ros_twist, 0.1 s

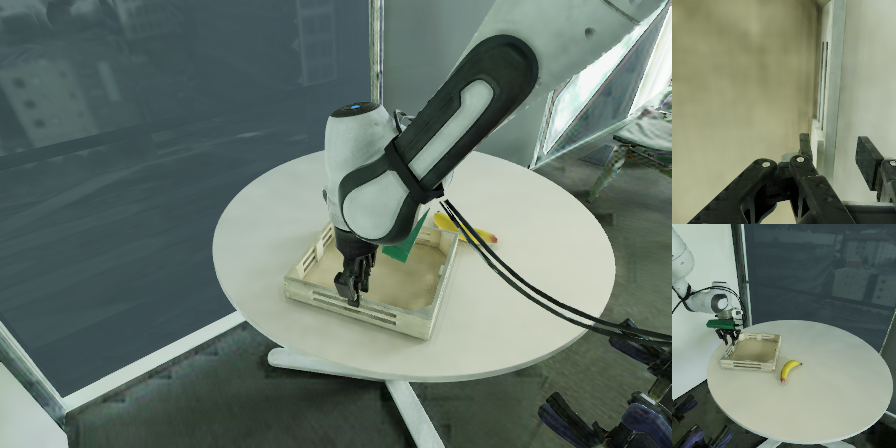R 607 229 66, -1 0 -100, -49 87 0, 39. Camera 206 536 570, 69 -46 -56, -58 -81 -5

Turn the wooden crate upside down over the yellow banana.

twist: {linear: {x: 0.001, y: 0.002, z: -0.032}, angular: {x: 0.00, y: 0.00, z: 0.00}}
gripper: {position: 0.040}
